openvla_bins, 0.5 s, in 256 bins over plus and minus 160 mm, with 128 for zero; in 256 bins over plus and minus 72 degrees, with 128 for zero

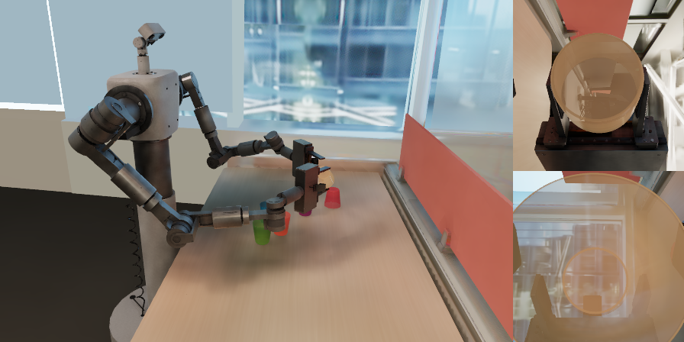R 267 30 1556, 66 -24 71, 0 95 32, 77. L 260 -8 1647, 48 31 -82, -1 -94 -35, 88. Camera 808, 0 -94 -34

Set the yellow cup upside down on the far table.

128 128 131 128 128 129 163 129 130 126 128 128 129 239
